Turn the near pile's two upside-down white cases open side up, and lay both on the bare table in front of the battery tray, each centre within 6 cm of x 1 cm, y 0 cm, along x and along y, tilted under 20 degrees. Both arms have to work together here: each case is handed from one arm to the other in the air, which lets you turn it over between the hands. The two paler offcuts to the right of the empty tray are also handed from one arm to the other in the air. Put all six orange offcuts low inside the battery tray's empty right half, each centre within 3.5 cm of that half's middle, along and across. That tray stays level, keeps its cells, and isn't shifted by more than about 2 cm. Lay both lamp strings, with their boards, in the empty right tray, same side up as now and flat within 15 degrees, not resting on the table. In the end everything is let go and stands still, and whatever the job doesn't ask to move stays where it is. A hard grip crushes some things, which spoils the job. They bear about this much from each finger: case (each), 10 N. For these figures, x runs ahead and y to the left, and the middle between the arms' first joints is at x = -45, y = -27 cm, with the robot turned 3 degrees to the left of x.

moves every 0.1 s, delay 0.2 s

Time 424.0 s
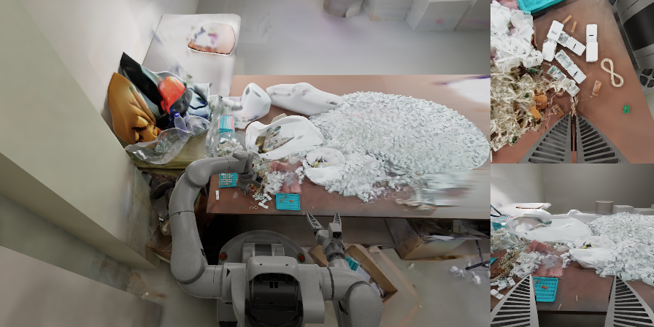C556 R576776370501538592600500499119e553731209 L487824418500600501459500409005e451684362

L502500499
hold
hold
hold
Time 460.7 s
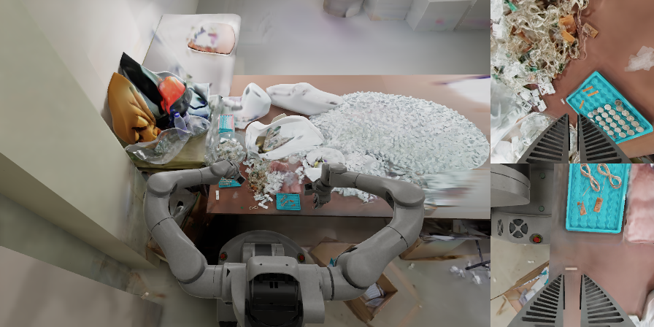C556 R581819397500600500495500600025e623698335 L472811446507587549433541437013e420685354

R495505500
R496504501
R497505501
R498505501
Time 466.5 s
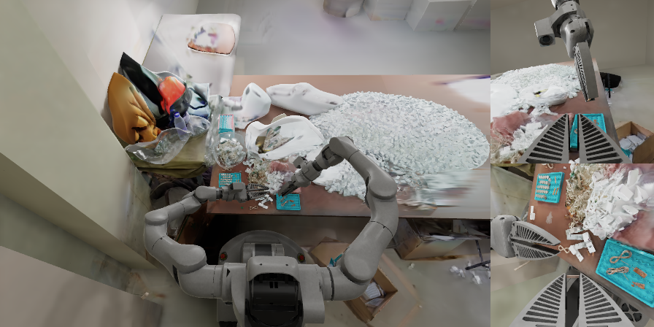C556 R530793401439578485575563522018e607707349 L520795407597517519517513402013e409724340

R499502502e502489501 L507505493498500495500
R497493506 L506504495497499494500
R496494504 L507506492497499494500
R498498501 L505505493498499495500
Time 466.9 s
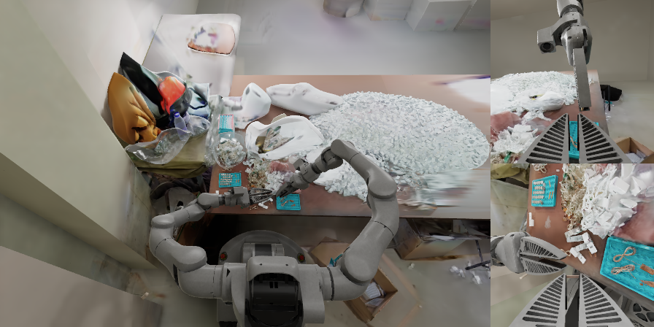C556 R529794401438577486575564516018e608707348 L523797404598509520519506402013e413731340

R499498501 L504504495498499496500
R499499501e500488502 L504503495498499496500
Re500486502 L504503495499499496500
R498494505 L504504495499500496500
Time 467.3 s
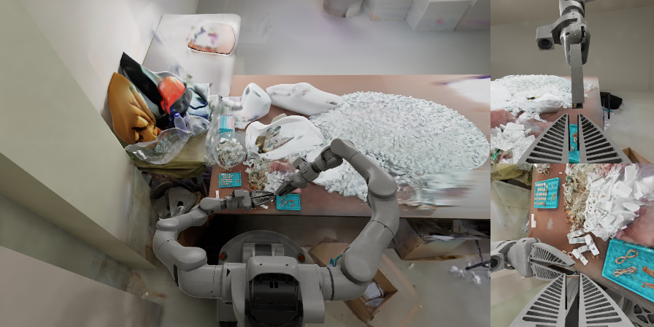C556 R529795400438577486575564515018e608705348 L525798402598503521521501402013e417737339

L503503497
R502502499 L502502498
R502502498
R502502499
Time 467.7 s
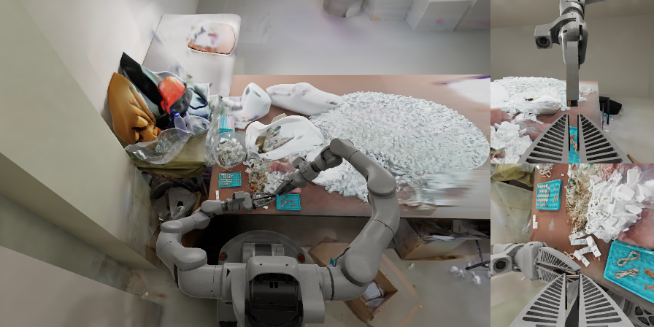C556 R528793401437576486575564516018e608703349 L526799401598501520520500402013e419739338

hold
hold
hold
hold
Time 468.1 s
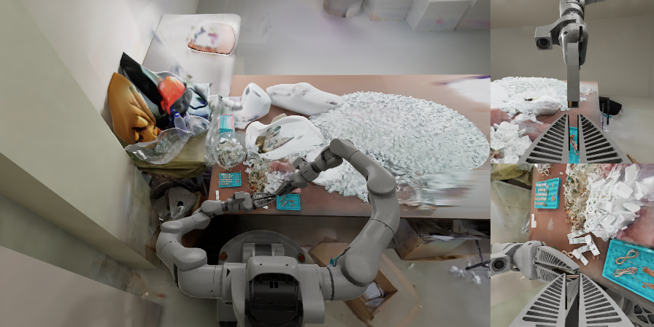C556 R529794401437577486575564516018e608703349 L526799401598501521521500402013e419739338

hold
L502496503
L505493505
L506492505
L505493503
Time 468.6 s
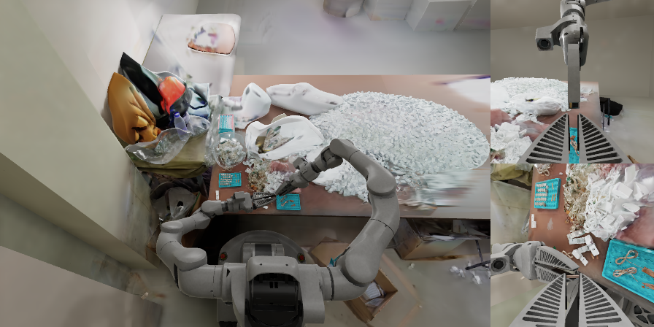C556 R529794401437577486575564516018e608703349 L527797402598500521521500402013e418739339

L505495500
L506496499
L504499498500501501495
L502501498500501501495
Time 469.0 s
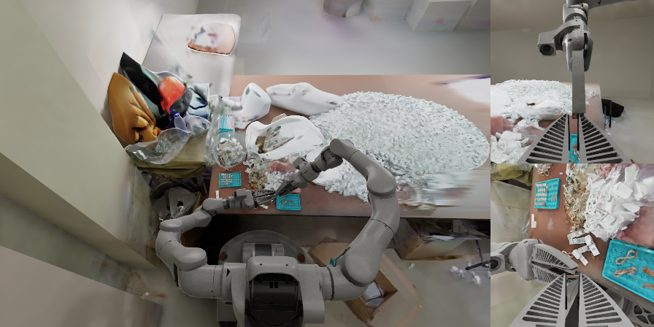C556 R529794401437577486575564516018e608703349 L529795403598500522522500402013e418737339

L501502498500500501495
L500502498
L500501499
hold
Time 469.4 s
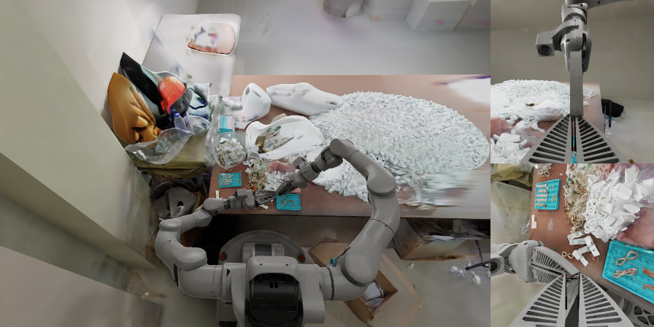C556 R529794402437577486575564516018e608703349 L529795403598500522522500402003e418737339

hold
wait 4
R500500500500500500514
R500500500500500500509
hold
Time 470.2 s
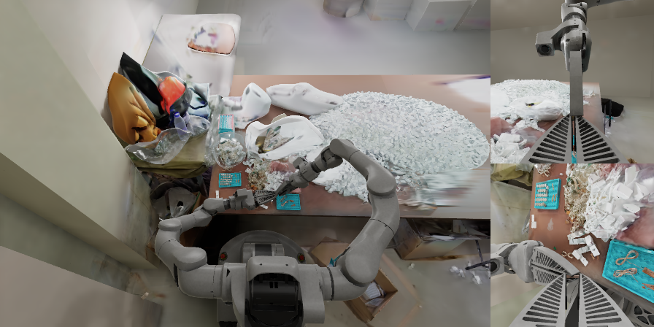C556 R529794401437577486575564516023e608703349 L529795403598501522522500402003e417737339

hold
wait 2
R504494501 L495505498
R509489502 L490510497
R511486504501499500500 L479508498501501507500
